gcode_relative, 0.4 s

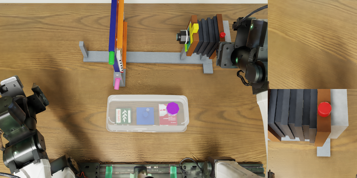R 352 -258 299, 65 -3 -76, -1 -100 3, 59. L 244 370 226, 79 37 -50, 42 -91 -1, 70. Camera 22 31 890, 33 -1 -94, 0 -100 1

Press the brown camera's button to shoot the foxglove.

T1 G91 G1 X-42.8 Y5.6 Z-13.6 A0.0 B-7.3 C0.1 S59.6
T2 G91 G1 X0.0 Y0.0 Z0.0 A0.0 B0.0 C0.0 S69.9
